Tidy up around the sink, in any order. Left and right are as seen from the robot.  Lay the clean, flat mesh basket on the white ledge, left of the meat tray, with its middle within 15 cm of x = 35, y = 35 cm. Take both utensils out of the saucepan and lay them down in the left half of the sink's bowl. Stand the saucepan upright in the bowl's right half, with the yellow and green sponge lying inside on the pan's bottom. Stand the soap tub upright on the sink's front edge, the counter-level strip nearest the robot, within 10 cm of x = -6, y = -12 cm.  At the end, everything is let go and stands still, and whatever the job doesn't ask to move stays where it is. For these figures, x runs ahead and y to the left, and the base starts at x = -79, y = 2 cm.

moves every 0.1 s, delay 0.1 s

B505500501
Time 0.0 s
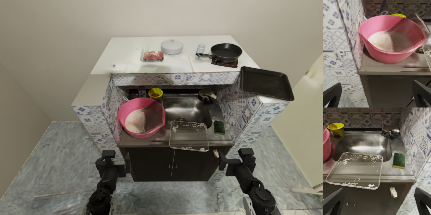C546 R577651325499534594600500501089e572644166 L451655325498535593600500502089e460644166 E500547

R503500501 L502497501 B510500500
R503500501 L502497501 B515500500
R502500501 L501498501 B519500500
B520500500
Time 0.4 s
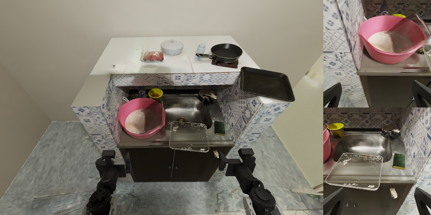C546 R577651326499534594600500501089e572644167 L451655326498535593600500502089e460644167 E500547

B521500500
B521500500
B520500500
B520500500
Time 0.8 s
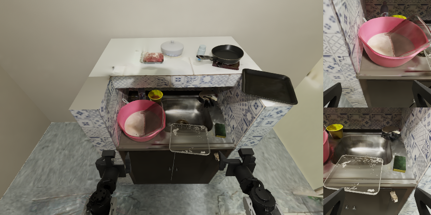C546 R575649325499534594600500501089e570643166 L450653326498535593600500502089e458643167 E500547

B520500500
B520500500
B521500500
B521500500
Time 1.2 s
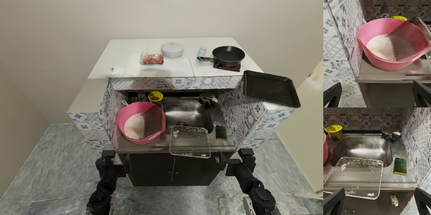C547 R575654326498534594600500502089e571647166 L450658325497535593600500503089e459648166 E500547

B521500500
B521500500
B520500500
B520500500
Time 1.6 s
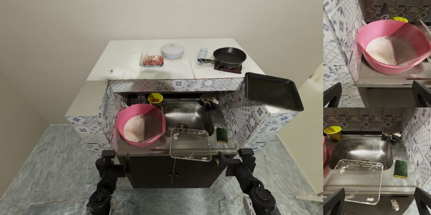C546 R579652326498534594600500502089e575645167 L453656325497535593600500503089e463646166 E500547

B520500500
B521500500
B521500500
B521500500
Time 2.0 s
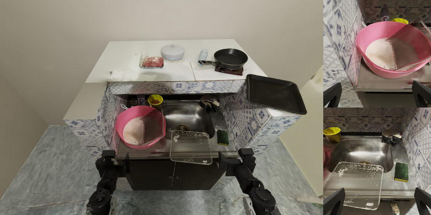C546 R575652327499534594600500501089e570645168 L449656328498535593600500502089e458645169 E500547

B521500500
B520500500
B520499499
B520499500
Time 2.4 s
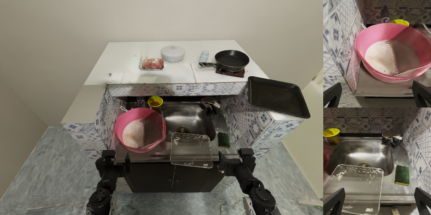C547 R578657323499534594600500501089e572650164 L452661324498535593600500502089e460651165 E500547

B520499500
B521500500
B521500500
B521500500
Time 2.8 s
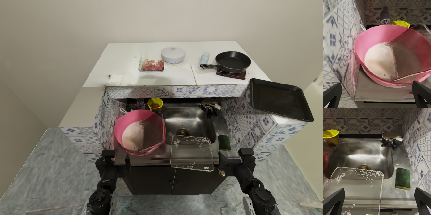C546 R576649330499534594600500501089e571643171 L450653330498535593600500502089e459643171 E500547

B521500500
B521500500
B520500500
B520500500
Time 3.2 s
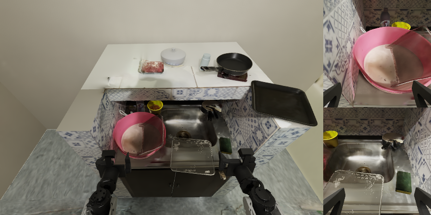C546 R576651327498534594600500502089e572644168 L451655326497535593600500503089e460644167 E500547

B520499500
B520499499
B521499499
B521500500
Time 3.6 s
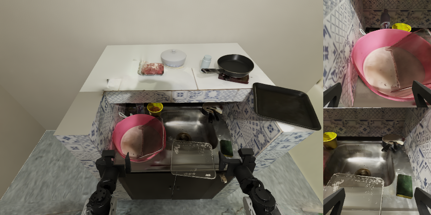C546 R574655323500534594600500500089e567648164 L448659325499535594600500501089e455648166 E500547

B521500500
B521500500
B520500500
B520500500
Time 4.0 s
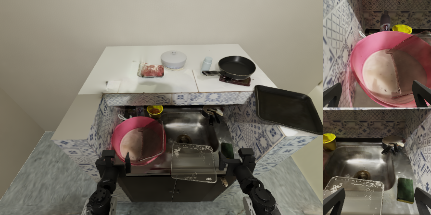C546 R574649325499534594600500501089e569643166 L449653326498535593600500502089e457643167 E500547

B520500500
B520500500
B521499500
B521499500
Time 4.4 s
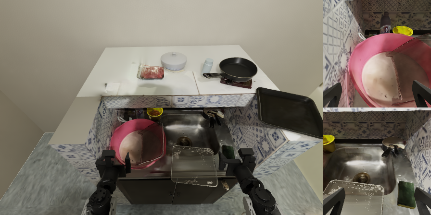C546 R579652323499534594600500501089e574646164 L454656324498535593600500502089e462646164 E500547

B521499500
B521499500
B521500500
B520500500
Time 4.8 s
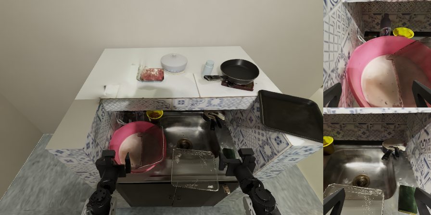C546 R577652326500534594600500500089e570646167 L451656327499535594600500501089e458646168 E500547

B520500500
B520500500
B520500500
B521500500
